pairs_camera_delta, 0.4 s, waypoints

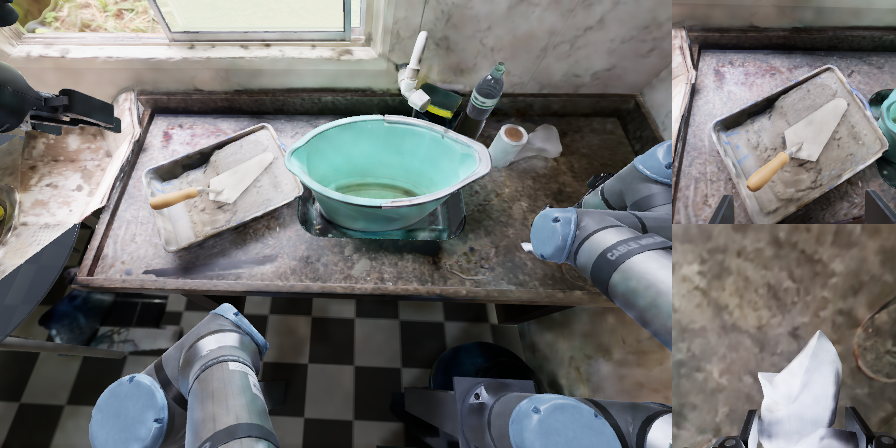R 482 51 715, 3 44 90, 71 62 -33, 62. L -353 -139 456, 6 -4 100, 100 -1 -6, 87. Camera 743, -3 -44 -90

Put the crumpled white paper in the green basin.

R: position x=-7 y=-32 z=-62 rotation rx=+0.1 ry=+0.0 rz=+0.0 grip=-39
